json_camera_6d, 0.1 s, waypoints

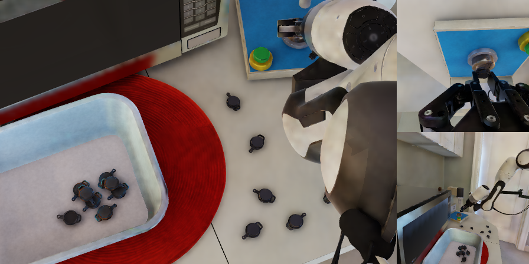R 186 -180 1081, -4 -20 98, -100 4 -4, 22. Camera 954, 0 -47 -88
{"arm": {"position": [0.186, -0.180, 1.081], "rotation": [0.036, 0.978, 0.204, -0.998, 0.044, -0.035], "gripper": 0.022}}

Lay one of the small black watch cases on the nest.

{"arm": {"position": [0.177, -0.190, 1.102], "rotation": [0.070, 0.976, 0.208, -0.996, 0.079, -0.035], "gripper": 0.011}}
